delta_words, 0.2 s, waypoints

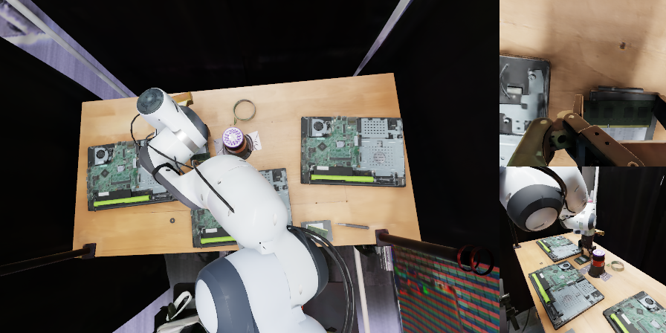R -267 846 241, 1 100 0, 97 -1 24, 73. Camera 861, -8 98 17, 100 8 0

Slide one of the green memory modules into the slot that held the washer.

R up 1 tipaway 0 close 7
